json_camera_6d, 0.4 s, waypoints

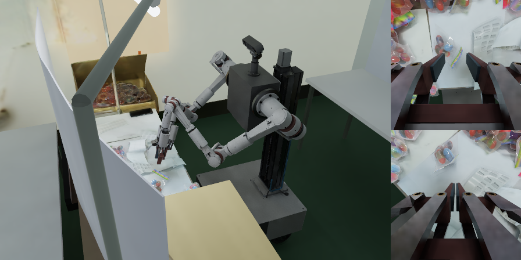R -183 151 1936, -25 97 8, -89 -26 37, 3. L -197 156 1821, -22 83 50, -28 -55 79, 42. Base. Camera 1320, 0 -83 -56
{"right": {"position": [-0.183, 0.151, 1.936], "rotation": [-0.376, -0.019, -0.926, -0.893, -0.258, 0.368], "gripper": 0.003}, "left": {"position": [-0.197, 0.156, 1.821], "rotation": [-0.935, -0.035, -0.354, -0.277, -0.551, 0.787], "gripper": 0.042}, "base": [0.000, 0.000, 0.000]}

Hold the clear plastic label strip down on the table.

{"right": {"position": [-0.175, 0.168, 2.000], "rotation": [-0.373, -0.057, -0.926, -0.891, -0.257, 0.374], "gripper": 0.000}, "left": {"position": [-0.240, 0.136, 1.915], "rotation": [-0.933, 0.032, -0.359, -0.317, -0.547, 0.775], "gripper": 0.042}, "base": [0.000, 0.000, -0.002]}
